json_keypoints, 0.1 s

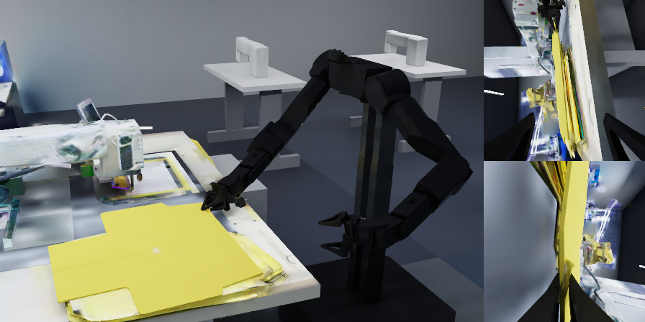R 754 125 40, 83 51 -24, 20 13 97, 9. L 481 461 64, 78 -60 -16, -14 9 -99, 73. Base. Camera 1186 1702 811, -32 -88 -34, -94 34 0
{"right": {"points": [654.9, 64.0, 68.9, 751.3, 122.8, 25.9, 757.1, 126.7, 53.9]}, "left": {"points": [387.1, 533.5, 83.1, 474.5, 465.3, 17.5, 487.2, 457.0, 109.8]}, "base": [0.0, 0.0, 0.000]}

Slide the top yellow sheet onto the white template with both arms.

{"right": {"points": [655.3, 65.9, 69.6, 752.6, 125.6, 31.5, 756.6, 128.1, 50.9]}, "left": {"points": [387.0, 533.4, 83.1, 474.4, 465.4, 17.1, 487.2, 456.9, 110.1]}}
